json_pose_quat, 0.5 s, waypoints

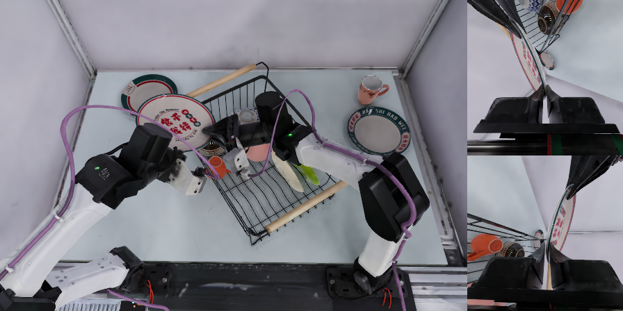R 318 103 230, -7 97 -23, 25 24 94, 8. L 257 211 270, 69 -17 -70, -61 39 -69, 5. Camera -176 13 958, 51 3 -86, 2 -100 -2
{"right": {"position": [0.318, 0.103, 0.230], "rotation": [0.105, -0.076, -0.780, -0.613], "gripper": 0.008}, "left": {"position": [0.257, 0.211, 0.270], "rotation": [0.274, -0.479, 0.788, -0.272], "gripper": 0.005}}

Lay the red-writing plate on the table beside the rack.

{"right": {"position": [0.314, 0.093, 0.230], "rotation": [0.116, -0.076, -0.780, -0.610], "gripper": 0.034}, "left": {"position": [0.257, 0.210, 0.272], "rotation": [0.277, -0.480, 0.785, -0.278], "gripper": 0.000}}
